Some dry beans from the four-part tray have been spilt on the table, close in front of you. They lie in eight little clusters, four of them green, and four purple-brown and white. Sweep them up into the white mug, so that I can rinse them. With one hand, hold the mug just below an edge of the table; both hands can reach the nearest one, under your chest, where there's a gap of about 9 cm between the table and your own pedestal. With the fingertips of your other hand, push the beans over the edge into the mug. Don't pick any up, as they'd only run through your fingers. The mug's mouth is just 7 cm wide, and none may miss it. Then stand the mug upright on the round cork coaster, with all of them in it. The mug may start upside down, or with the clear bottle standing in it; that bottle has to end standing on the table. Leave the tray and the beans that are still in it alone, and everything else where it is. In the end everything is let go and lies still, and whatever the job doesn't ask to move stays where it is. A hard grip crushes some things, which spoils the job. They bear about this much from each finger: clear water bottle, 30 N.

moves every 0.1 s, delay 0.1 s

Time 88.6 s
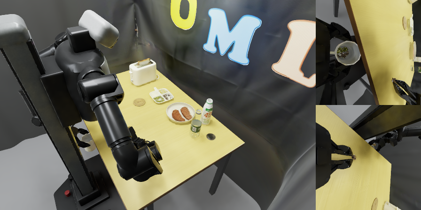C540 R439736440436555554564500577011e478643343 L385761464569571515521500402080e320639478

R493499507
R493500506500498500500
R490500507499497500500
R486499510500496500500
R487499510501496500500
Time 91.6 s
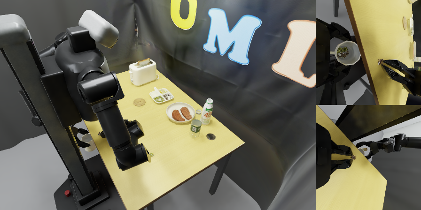C540 R406736460422554532537499593011e470663364 L385761464569571515521500402080e320639478

R485500505500496500500
R486501506500496500500
R486501505499497500500
R487501505500497500500
R486500504500496500500
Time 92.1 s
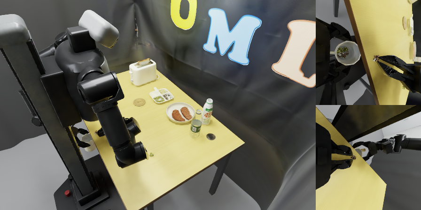C540 R398736463420554527531500595011e468666368 L385761464569571515521500402080e320639478

R486501505500496500500
R491500504
R491501502
R489502502499498499500
R484500503
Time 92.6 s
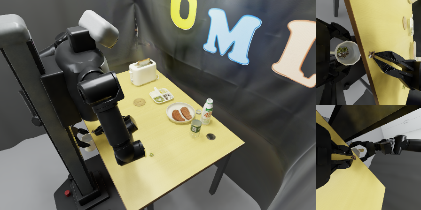C540 R393736465419555523527500596011e466668372 L385761464569571515521500402080e320639478

R484500503500497500500
R485500503
R485500503500498500500
R485501503500498500500
R484501503500498501500
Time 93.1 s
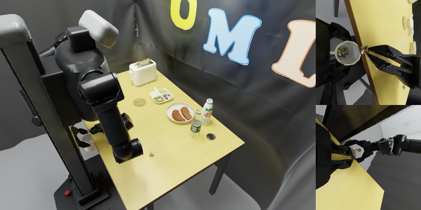C540 R385735467419555520524499597011e464670376 L385761464569571515521500402080e320639478

R490501501
R492501500499499500510
R491501501499499500510
R509486495501501505508
R531474488502503509500
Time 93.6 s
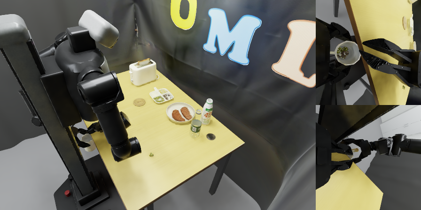C540 R382733467416551519522500597020e464670376 L385761464569571515521500402080e320639478

R547472485503504509491
R546470487503503509490
R546470487503503510492
R546469488503504510500
R547472487502504509500
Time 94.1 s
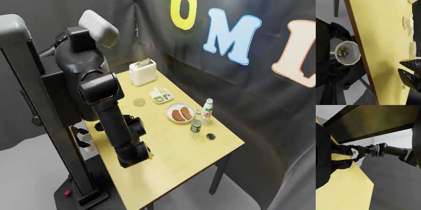C540 R404716460409532527528500596011e473663365 L385761464569571515521500402080e320639478

R546471486503503509500
R529485492502502505500
R511499498
hold
hold
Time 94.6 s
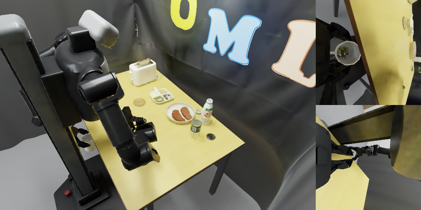C540 R416709456408524530531499595011e478658360 L385761464569571515521500402080e320639478

hold
R504503499e501500500
R517510496498501499500e502499500
R535520492497503497500e504497499
R554527488497504495500e506495498
R569533481495506493500e508494498
R580533476495507492500e509493498
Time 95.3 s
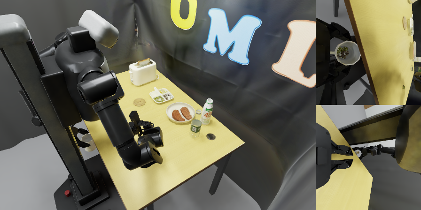C540 R434718451410530533535502594011e479657360 L385761464569571515521500402080e320639478

R587531467495508492500e510492498
R590525462495510492500e510492498
R589520456495510491500e510491497
R582514453496510491500e509492498
R574508453496510491500e509492497
